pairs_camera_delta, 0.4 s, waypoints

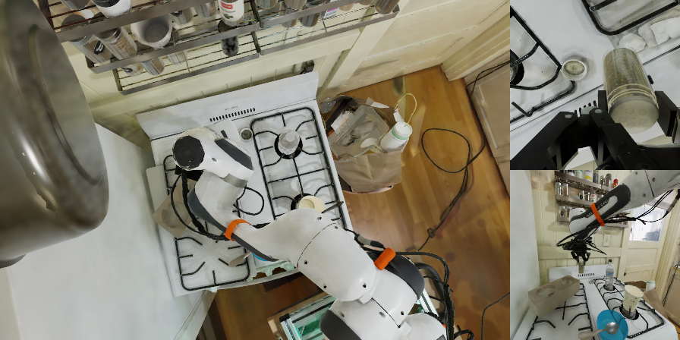R -111 -93 1041, 7 -16 98, -95 -32 2, 43. Camera 1232, 0 -11 -99

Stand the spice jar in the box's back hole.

position x=-54 y=+123 z=-57 rotation rx=-1.5 ry=+0.6 rz=-0.3 grip=-40
